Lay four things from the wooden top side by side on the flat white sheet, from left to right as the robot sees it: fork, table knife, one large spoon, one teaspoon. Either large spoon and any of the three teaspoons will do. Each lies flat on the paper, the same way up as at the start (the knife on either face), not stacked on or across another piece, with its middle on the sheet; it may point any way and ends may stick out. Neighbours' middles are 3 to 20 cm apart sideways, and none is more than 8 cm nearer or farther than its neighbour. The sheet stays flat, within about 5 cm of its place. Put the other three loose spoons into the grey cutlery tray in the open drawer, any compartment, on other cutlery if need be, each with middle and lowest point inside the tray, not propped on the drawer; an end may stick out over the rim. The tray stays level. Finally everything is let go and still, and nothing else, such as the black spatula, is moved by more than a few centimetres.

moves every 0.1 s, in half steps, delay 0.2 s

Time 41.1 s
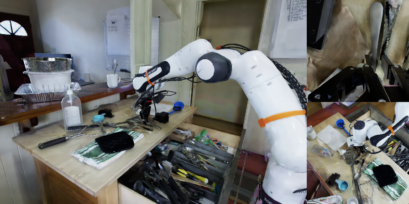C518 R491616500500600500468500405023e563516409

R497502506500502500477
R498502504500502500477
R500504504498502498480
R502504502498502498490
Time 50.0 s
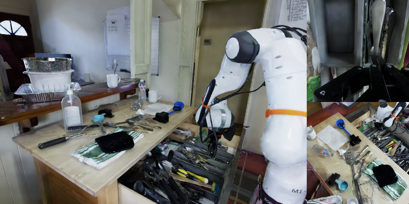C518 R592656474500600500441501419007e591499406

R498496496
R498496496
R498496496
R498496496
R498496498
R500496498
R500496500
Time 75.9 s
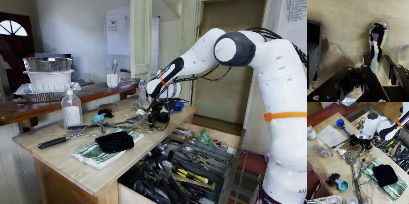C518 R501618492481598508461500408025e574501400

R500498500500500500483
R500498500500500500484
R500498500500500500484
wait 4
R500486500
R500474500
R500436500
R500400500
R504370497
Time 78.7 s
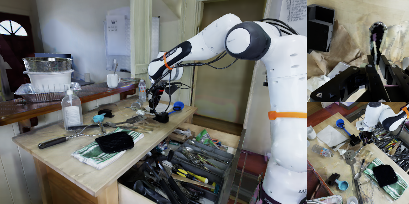C518 R501595492481598508461500408017e580496394

hold
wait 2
R507498527500506500490
R514498554500512500490
R523498591500518500490
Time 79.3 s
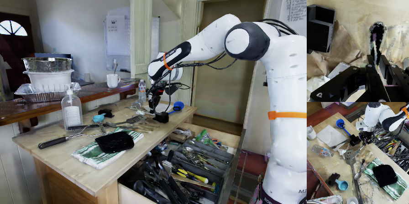C518 R501595492481598508461500408017e580496395

R528500616498524502490
R529504628498526502490
R524504632498528502490
R519506627496526503490
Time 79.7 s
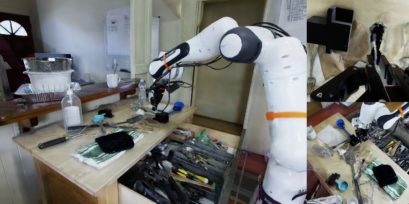C518 R506594504483598511453502412017e578499399

R512504622496526503490
R510504618495524505490
R509504614497522506490
R507504610497522506490
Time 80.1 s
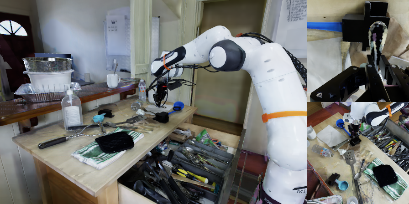C518 R511594522485598513442502419017e575507408

R507504606497522506490
R507516595497520506490
R505528589497518506490
R500548570499512506490
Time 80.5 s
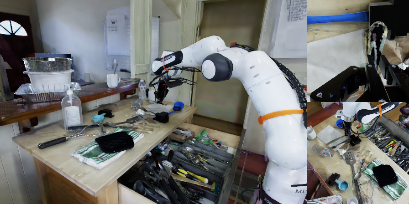C518 R515594536487598514433502426017e573517418

R497560556499508506490
R493566537499504506490
R493562525499504506490
R493554521499502508490
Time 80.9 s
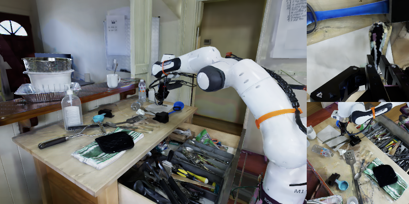C518 R516601545488598515429502429017e572528425

R493548521501502508490
R495540522501502508490
R496538520503502510490
R496534518503502510490
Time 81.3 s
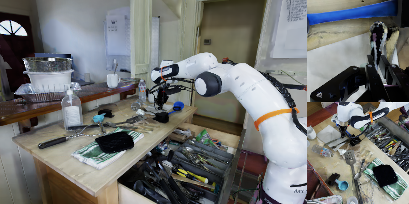C518 R516610546490599513429502429017e571533427

R496530516503502510490
R496526514501502510490
R497522512501502510490
R497514512501502510490
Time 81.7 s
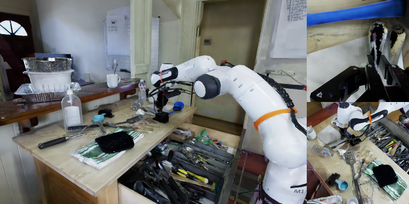C518 R516614547490598514429502430017e570536428

R497508512503502510490
R497504512503502510490
R499502510501502510490
R499504508501502510490
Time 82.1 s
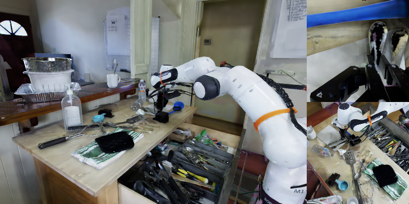C518 R515616547489598514429502430017e570537428

R499504508501502510490
R499504506501500508490
R500504502
hold
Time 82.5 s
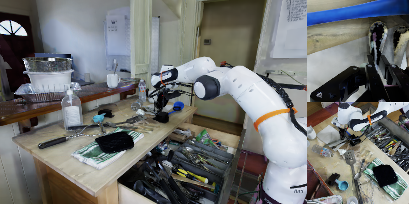C518 R515616548487598515428501431017e570537428

hold
R498498496
R500496496
R500496496
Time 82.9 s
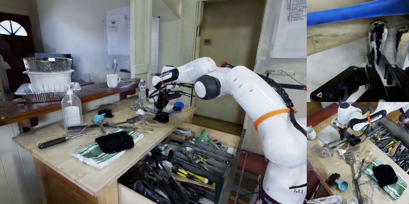C518 R515617549485598515428500431017e571537429

R502496496
R502496496
R502496496
R502496498
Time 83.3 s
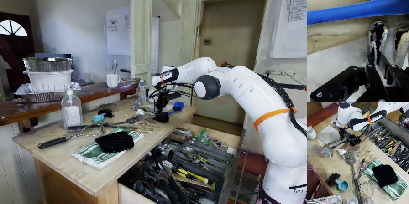C518 R515617548485598515429500430017e571537429

hold
hold
hold
R500502500500500498514
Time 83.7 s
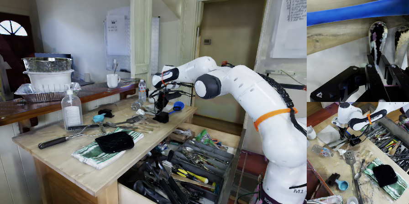C518 R515616548485598515428500430017e571536429

R498502500500500498514
R498502500500500498514
R498502500500500498506
hold
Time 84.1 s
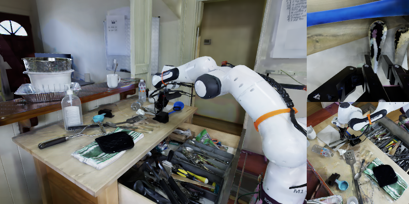C518 R515617548485598515428500430028e571536428

hold
hold
hold
R504502502
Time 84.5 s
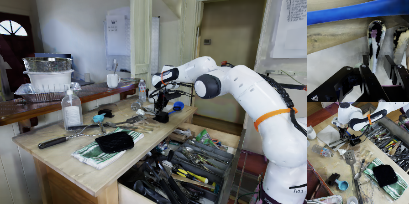C518 R515616548485598515429500430031e571536428

R504502502
R504502502
R504476502
R504452502
R503410490
R503378478
R480372451500498504500
R454380428503496508500
R423426406506492515506
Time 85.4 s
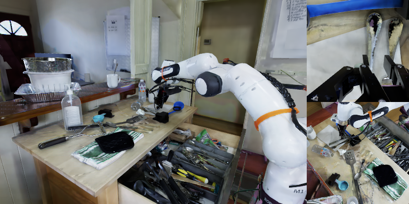C518 R514603548484597517430501429031e571530426

R400468389508488519506
R385500383511484524508
R383514381511482525500
R385514381513480526506
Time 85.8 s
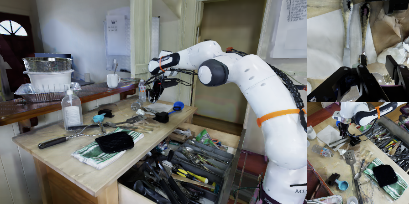C518 R502592539477595520433500425037e570520419

R391506384515480528500
R393500386515480528506
R395496389515480528500
R394496393515480526506
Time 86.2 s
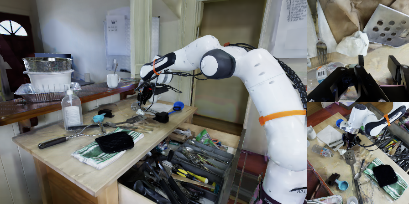C518 R481595523464590525441498419043e568513410

R392496394517480526500
R391500398517480526506
R393502401517480526500
R406516414515484522500
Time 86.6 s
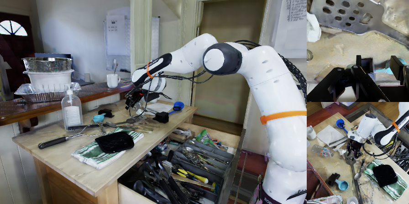C518 R462595508449582527450497413050e567510405

R418530428514486518500
R437546452511492511500
R453556470507496507500
R469550486503500504500
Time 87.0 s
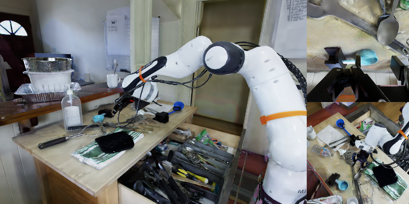C518 R446597493439574527459499409052e564511404

R476540495
R484520502
R487504508503502506500
R489496511503502506500
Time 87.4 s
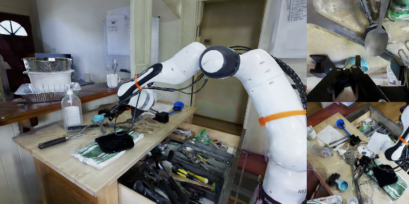C518 R442605489438574527460500408052e561514405

R489494511501502506500
R491496511
R491496511
R491498509
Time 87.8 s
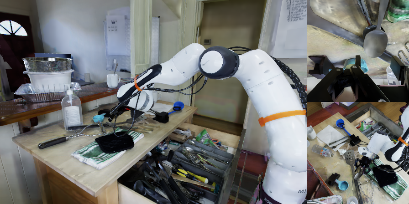C518 R442606488438573527460500408052e561515405

R493500507
R497502506
R500502504
hold
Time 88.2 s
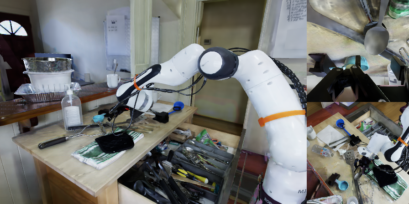C518 R440605489436572528459500409052e560516405

hold
hold
hold
hold
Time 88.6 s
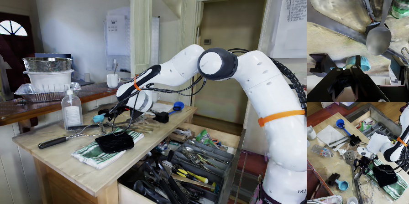C518 R440605490436572528459499409052e560516406

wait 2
R500514496500496498500
R499526492500494498500
R499532492500494500500
R500534496
R502532500
R502528500
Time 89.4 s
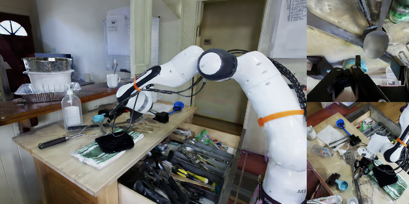C518 R440608489436572526462500408052e560517407

R500518500
R498516500
R498516500
R498518500
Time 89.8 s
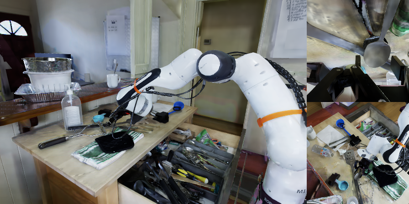C518 R440612489436572526462500407052e560519409

R498520502
R500516502
R498510502
R498504502
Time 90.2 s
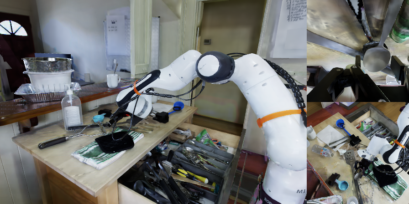C518 R440614488436572526462500407052e560520410

hold
hold
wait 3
R500502502500500500460
R500502502500500500460
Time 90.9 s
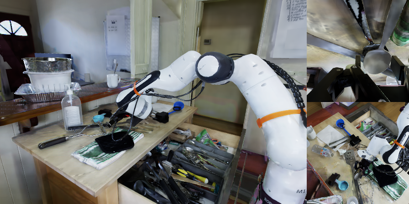C518 R440615489436572526462500407052e560521410

R500500502500500500460
R500500500500500500460
R500500500500500500460
R500500500500500500460
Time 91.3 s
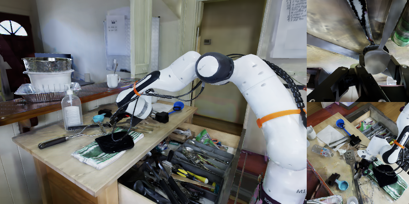C518 R440615489436572526462500407041e560521410

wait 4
R500488500
R500478500
R500446498
R500416496
R505388493
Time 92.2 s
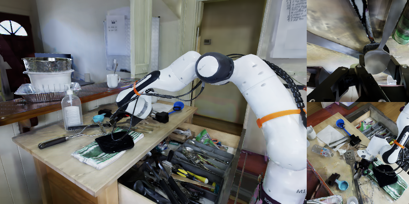C518 R440614489435571527462500408041e560520410

R507372489497498496490
R512402485495500493490
R516440486495500493490
R518478486495502493490
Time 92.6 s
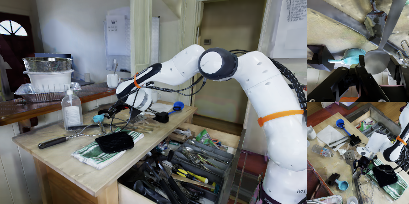C518 R438600491433569527463501407041e561516407

R520502486495502491490
R522508486493502491490
R520506488493502491490
R516500488495504493490
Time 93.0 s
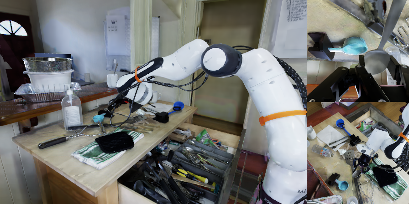C518 R438594490433569527464501407041e562513405

R513494490
R509492489
R505494493
R504498497
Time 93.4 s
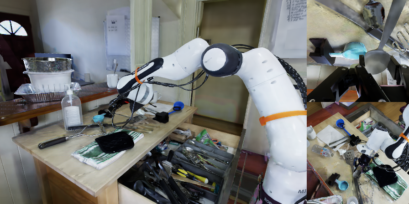C518 R439595489436572526462500407041e562512403

hold
R500504502
R498504504
R496502503
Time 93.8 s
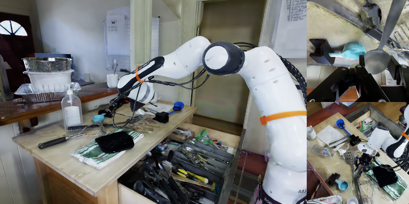C518 R441595488436572526462500408041e563511402

R496500503
R496500503
R496500503
R496500503
R496500503
R496500503
R496500503
R496500503
R496500503
R496500503
R513500528500502502490
R532500550500506502490
R560500586500512502490
R579500610500516500490
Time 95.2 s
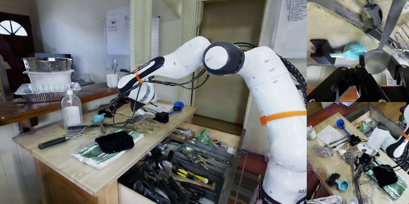C518 R441595490436572527461500408041e563511403

R588500621500516500490
R592500624500516500490
R590502622500516500490
R588502621500516500490
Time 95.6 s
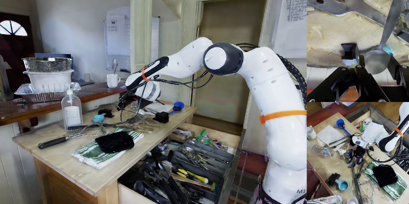C518 R454594506439572533453500412041e567512407

R584502619500514502490
R581502616500514502490
R579500614500514502490
R575500614498514502490
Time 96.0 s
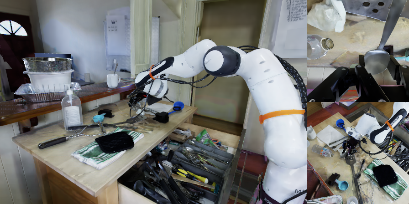C518 R469594525443572539444501417041e570514413

R571500609498514502490
R568500607498514502490
R562502602498514502490
R559502600498514504490
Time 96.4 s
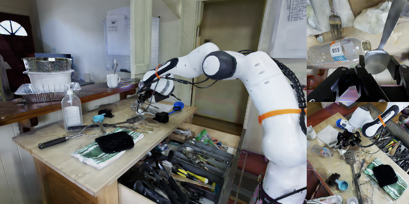C518 R483594542447572544437501422041e573518418

R555502595498514504490
R555502593498514502490
R552502589500512502490
R548500586500512502490
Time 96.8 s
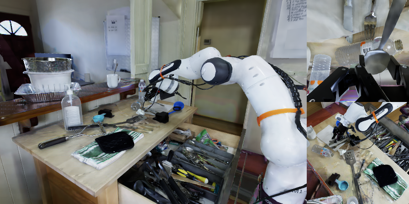C518 R494594556450572548432501427041e574524423

R545506582500512502490
R541512577498512502490
R531530564498510502490
R520546553500506502490
